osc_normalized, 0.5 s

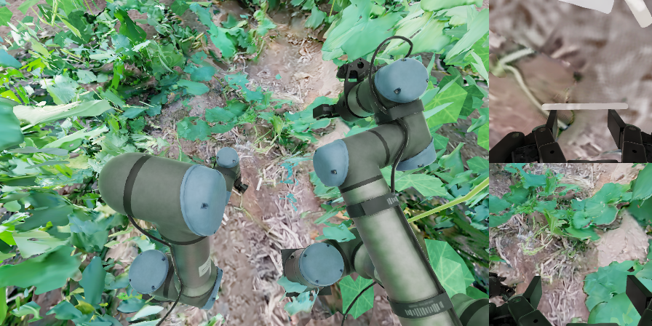R 378 -297 462, 47 2 -88, 2 -100 -1, 88. L 360 2 9, 7 -6 -100, 62 78 0, 57. Camera -90 -13 1038, 48 -3 -87, -4 -100 1

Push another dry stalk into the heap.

[0.000, 0.000, 0.000, 0.000, 0.000, 0.000, -1.00, -0.076, 0.049, -0.003, 0.008, -0.027, 0.013, -0.28]
